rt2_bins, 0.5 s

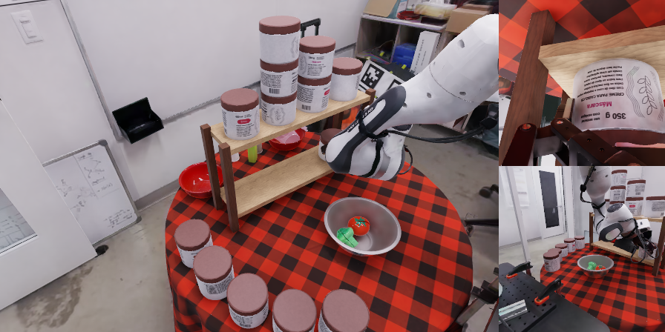R 722 -260 111, 61 -31 -73, 46 89 0, 88. Camera 294 493 720, 59 -50 -63, -68 -73 -5

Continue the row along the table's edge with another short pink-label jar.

0 128 128 128 128 128 128 0
